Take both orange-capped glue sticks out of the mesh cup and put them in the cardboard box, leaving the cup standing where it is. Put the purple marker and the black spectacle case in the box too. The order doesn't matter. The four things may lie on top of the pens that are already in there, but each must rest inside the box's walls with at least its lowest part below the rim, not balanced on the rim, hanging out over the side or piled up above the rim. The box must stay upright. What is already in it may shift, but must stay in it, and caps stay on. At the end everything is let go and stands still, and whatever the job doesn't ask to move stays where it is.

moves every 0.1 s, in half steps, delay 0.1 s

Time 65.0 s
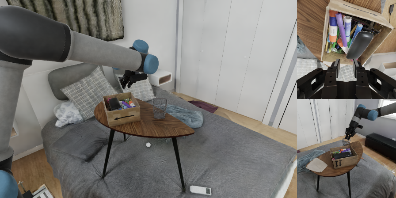C526 R464592482466584542420497440027

hold
hold
hold
hold
hold
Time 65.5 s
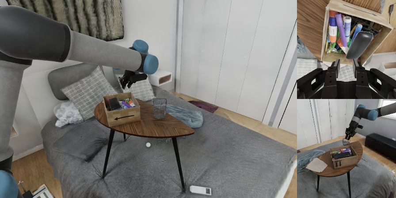C526 R464592482466584542420497440027

hold
hold
hold
hold
hold
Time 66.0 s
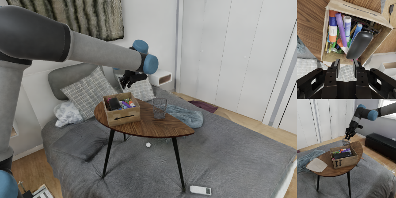C526 R464592482466584542420497440027

hold
hold
hold
hold
hold
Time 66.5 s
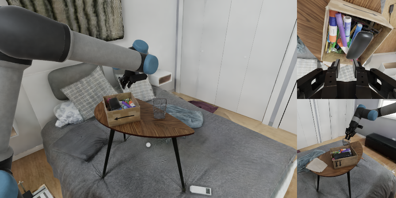C526 R464592482466584542420497440027

done
